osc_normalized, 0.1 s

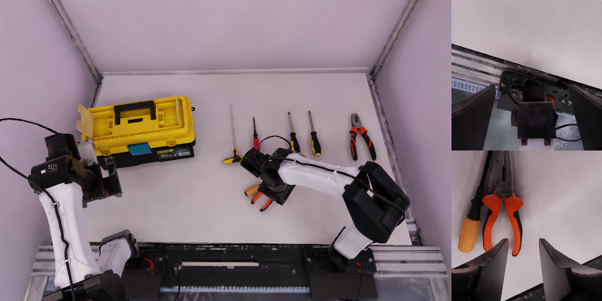R 189 -128 54, 25 -23 -94, -58 -81 4, 38. L 131 360 196, 32 10 -94, 31 -95 0, 88. Camera -172 -7 975, 50 3 -87, 1 -100 -3

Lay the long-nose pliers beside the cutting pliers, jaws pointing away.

[0.002, 0.002, -0.025, 0.005, -0.006, 0.000, 0.14, 0.000, 0.000, 0.000, 0.000, 0.000, 0.000, -0.99]
